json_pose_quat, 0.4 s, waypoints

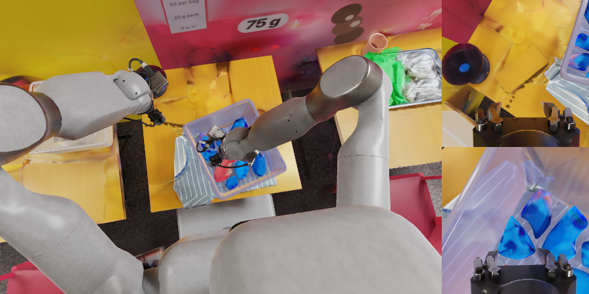R 340 20 59, 8 27 -96, 73 -67 -13, 64. L 487 200 247, 20 0 -98, -83 -54 -17, 68. Camera 127 26 1129, 23 -3 -97, -15 -99 0
{"right": {"position": [0.340, 0.020, 0.059], "rotation": [0.110, -0.911, -0.388, -0.088], "gripper": 0.064}, "left": {"position": [0.487, 0.200, 0.247], "rotation": [0.047, -0.873, 0.477, -0.089], "gripper": 0.068}}

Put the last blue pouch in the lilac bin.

{"right": {"position": [0.339, 0.017, 0.068], "rotation": [0.109, -0.912, -0.386, -0.087], "gripper": 0.069}, "left": {"position": [0.487, 0.201, 0.247], "rotation": [0.045, -0.873, 0.477, -0.089], "gripper": 0.069}}
